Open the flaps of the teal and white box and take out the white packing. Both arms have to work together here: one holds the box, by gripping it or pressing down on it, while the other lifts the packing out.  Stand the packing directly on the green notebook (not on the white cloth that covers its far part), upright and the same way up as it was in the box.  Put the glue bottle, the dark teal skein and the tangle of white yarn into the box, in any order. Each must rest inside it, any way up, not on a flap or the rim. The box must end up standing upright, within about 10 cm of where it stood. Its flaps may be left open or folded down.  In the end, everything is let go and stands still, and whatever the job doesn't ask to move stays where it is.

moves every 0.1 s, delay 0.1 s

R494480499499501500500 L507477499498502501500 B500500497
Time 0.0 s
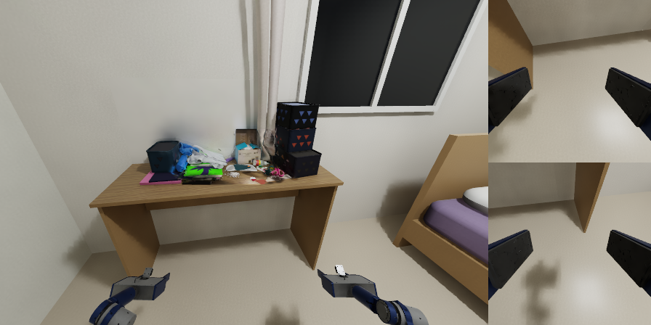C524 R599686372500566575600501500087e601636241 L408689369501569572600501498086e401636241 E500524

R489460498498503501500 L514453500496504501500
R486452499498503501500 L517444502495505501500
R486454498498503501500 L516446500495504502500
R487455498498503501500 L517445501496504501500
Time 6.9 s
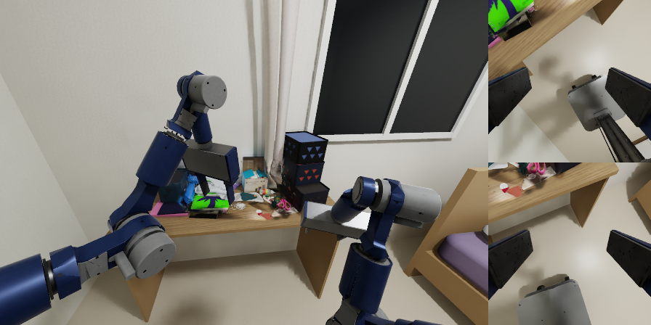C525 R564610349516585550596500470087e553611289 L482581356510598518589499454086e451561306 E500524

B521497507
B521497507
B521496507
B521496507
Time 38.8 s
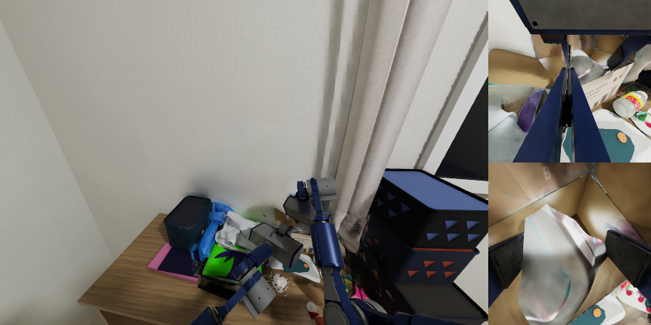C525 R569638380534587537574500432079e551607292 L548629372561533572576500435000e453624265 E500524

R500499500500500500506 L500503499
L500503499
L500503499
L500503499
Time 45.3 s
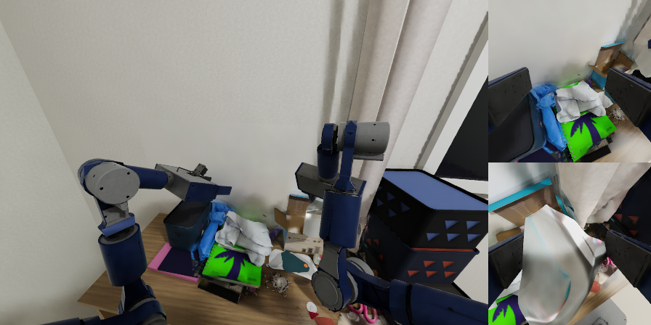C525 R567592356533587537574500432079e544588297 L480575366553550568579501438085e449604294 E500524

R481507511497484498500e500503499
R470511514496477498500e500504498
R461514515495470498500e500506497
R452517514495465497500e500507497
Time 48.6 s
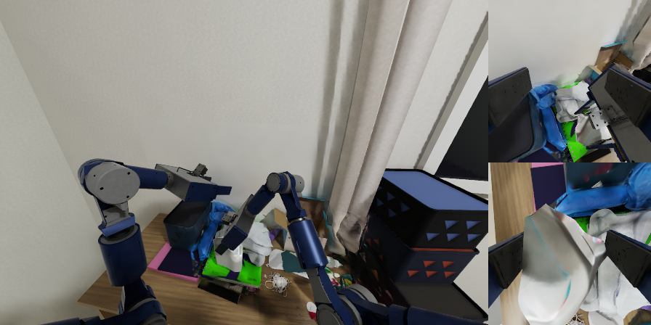C525 R483626354454587517534500594079e546602291 L480575366553550568579501438085e449604294 E500524

R500508502
R500507501
R499506501
R499506502
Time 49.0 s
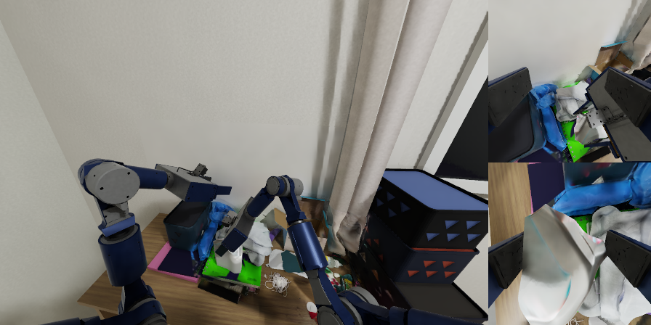C525 R482629354453587516534501594079e547603290 L480575366553550568579501438085e449604294 E500524

R500504501500501500514
R501501500501501500507
hold
hold
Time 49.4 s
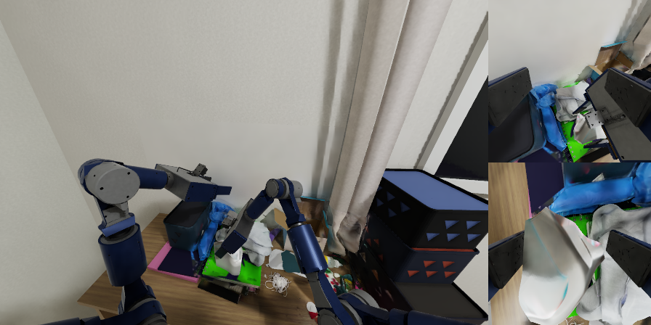C525 R482630355453587517534500594085e547604290 L480575366553550568579501438085e449604294 E500524

hold
hold
R503483500
R506467499
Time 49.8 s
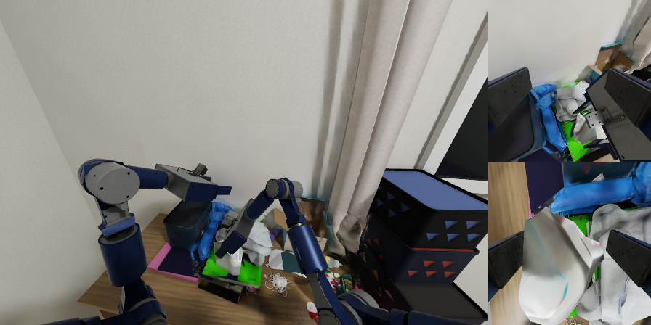C525 R483630355454587517534500594085e547603290 L480575366553550568579501438085e449604294 E500524

R515462497
R524464494
R530468493500504500500
R532472493500509500500
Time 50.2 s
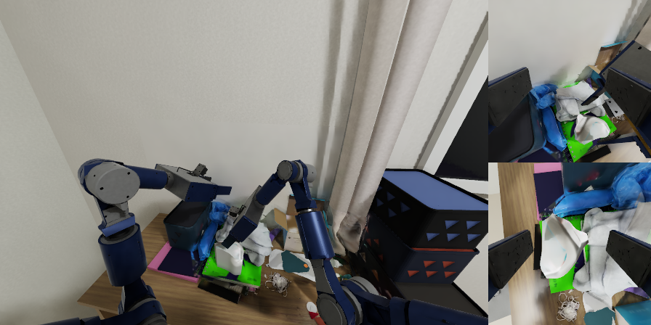C525 R490615353454587518535499593085e547599294 L480575366553550568579501438085e449604294 E500524

R531476493500514500500
R530478493500517500500
R529479493500518500500
R529479493500518500500
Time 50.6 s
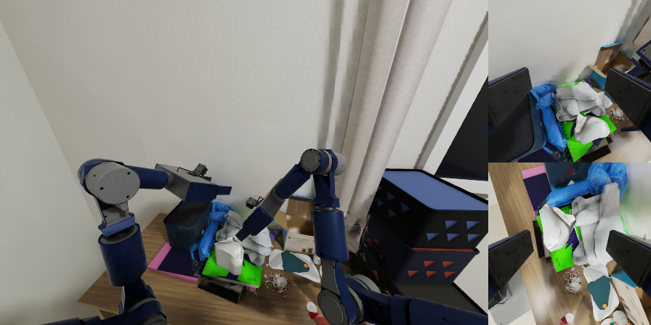C525 R504605350458587527555500584085e548598295 L480575366553550568579501438085e449604294 E500524

R529479494500518500500
R529479494500518500500
R516488496501510500500
R504497499
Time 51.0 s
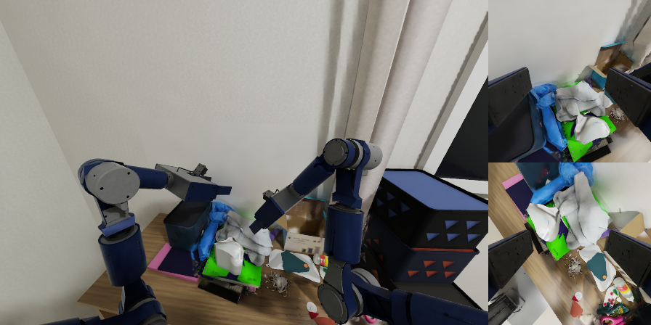C525 R515597347466587537574500567085e548596296 L480575366553550568579501438085e449604294 E500524

hold
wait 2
R501502500499501500500e500500500
R502508501496506501500e500502499
R504516501492512502500e500505497
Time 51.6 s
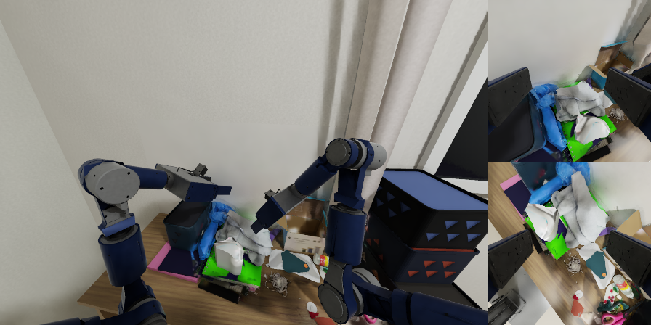C525 R516597347467587537576501565085e548596296 L480575366553550568579501438085e449604294 E500524

R507524500488517502500e499507495
R509531500486522502500e499510493
R510536498485526501500e499512491
R512540496484528500500e499513490
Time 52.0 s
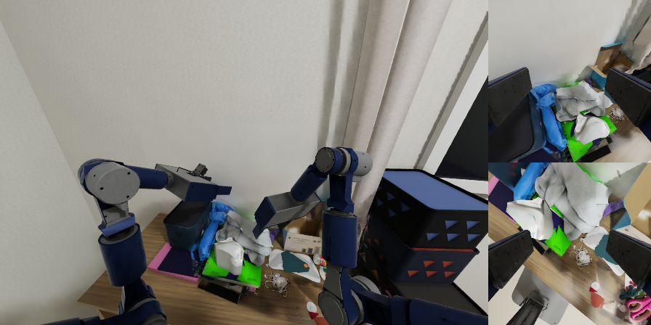C525 R519608347474592529591513539085e548600294 L480575366553550568579501438085e449604294 E500524

R513543494484529499500e499513489
R514544491484530498500e499514489
R515542489485530497500e499513489
R515540488487529496500e499512489
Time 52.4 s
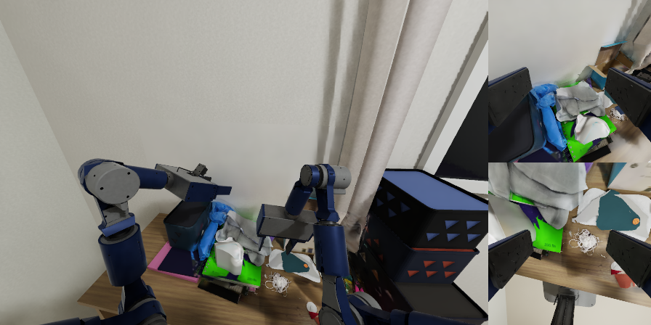C525 R525626344486598516598515492085e548605290 L480575366553550568579501438085e449604294 E500524

R514537487489527495500e499511489
R512532487491523495500e499510490
R510525488493518495500e499507492
R508519491494514496500e500505494
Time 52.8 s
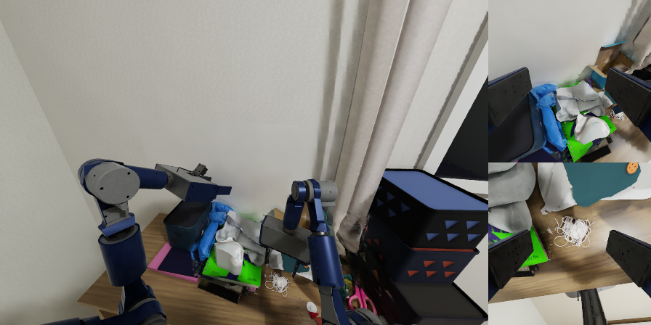C525 R531641339497600504588505454085e548610286 L480575366553550568579501438085e449604294 E500524

R504511494497508498500e500503497
R502504498e500501498
hold
hold
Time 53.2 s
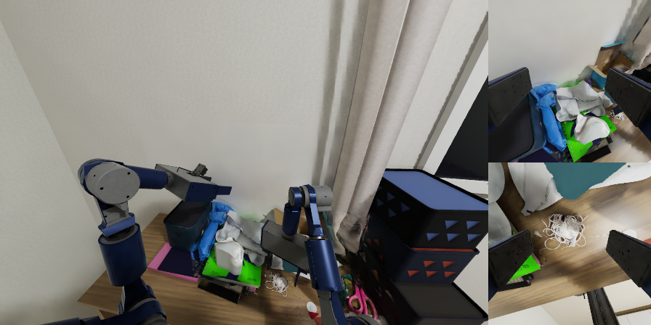C525 R532645337500600500583500445085e547611284 L480575366553550568579501438085e449604294 E500524

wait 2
R499501500
R499503500
R499504500
R499504500
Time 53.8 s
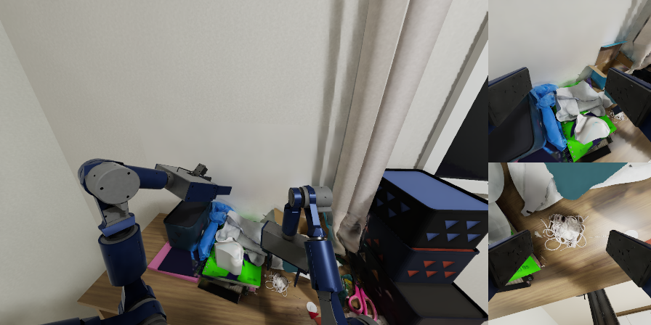C525 R532645337500600500583500445085e547611284 L480575366553550568579501438085e449604294 E500524

R499502500
R499503500
R499504500
R499504500
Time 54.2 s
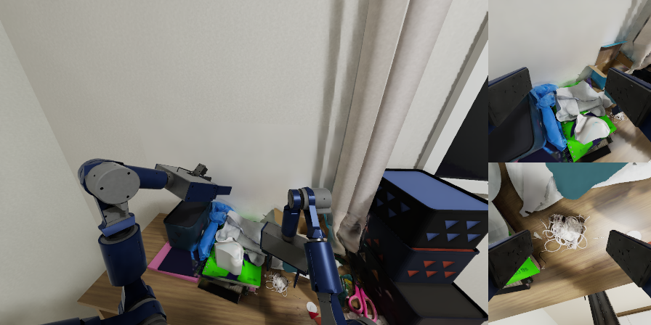C525 R532647337500600500583500445085e547612283 L480575366553550568579501438085e449604294 E500524

R498504500
R499503500
R499503500
R499503501
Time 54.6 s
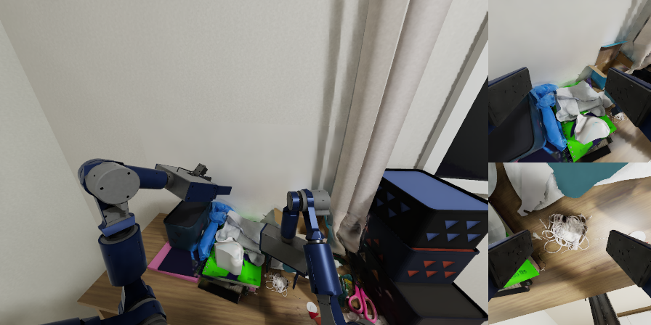C525 R531648337500600500583500445085e547612283 L480575366553550568579501438085e449604294 E500524

R499504500
R499504500499499500500
R499502500
R499502500
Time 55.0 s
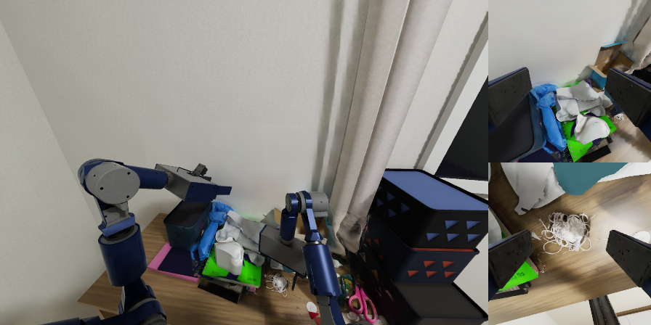C525 R531650337500600499584500445085e547613282 L480575366553550568579501438085e449604294 E500524

R499504500
R499504501
R499504500
R499503500
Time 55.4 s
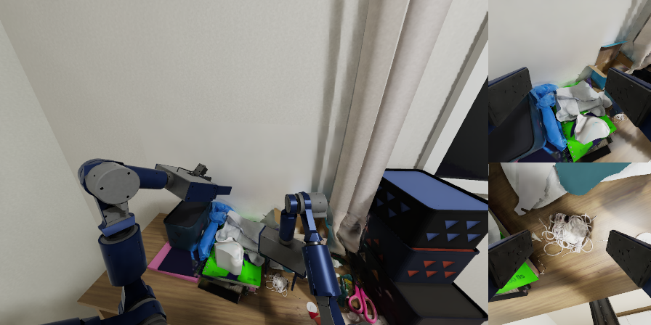C525 R531651337500600499584500446085e547613282 L480575366553550568579501438085e449604294 E500524

R499503500
R499504500
R499505500
R499504500
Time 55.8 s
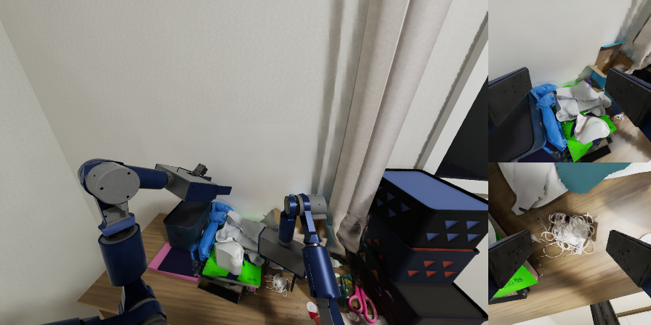C525 R530653337500600499584500446085e547613281 L480575366553550568579501438085e449604294 E500524

R500504500
R500504500
R500504500
R500504500
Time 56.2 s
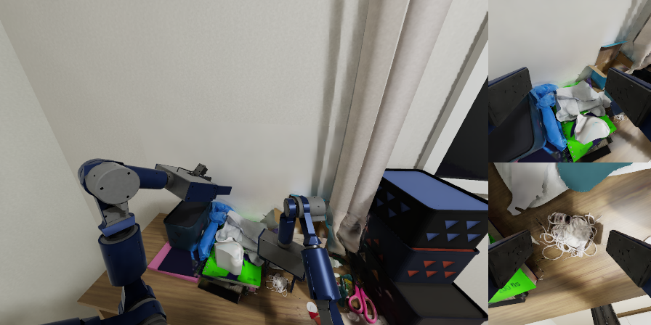C525 R530654337500600499584500446085e548614281 L480575366553550568579501438085e449604294 E500524

R500504500
R500504500
R500503500
R500504500
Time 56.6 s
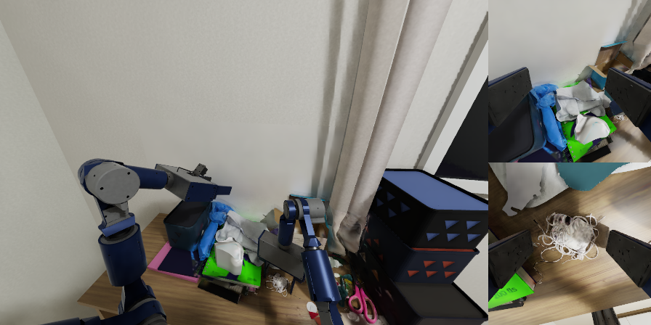C525 R530656337500600499584500446085e548615280 L480575366553550568579501438085e449604294 E500524

R499504500
R499504500
R500504500
R500500500
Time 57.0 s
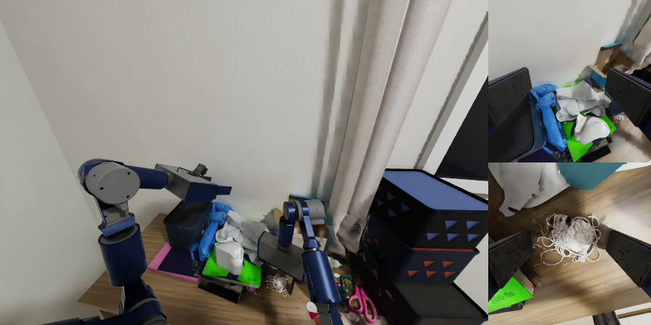C525 R530657337500600500584500446085e548615280 L480575366553550568579501438085e449604294 E500524

R500500500
R500500500
R500499500
R500499499
R500499499
R500499500500500500464
R500500500500500500464
R500500500500500500486
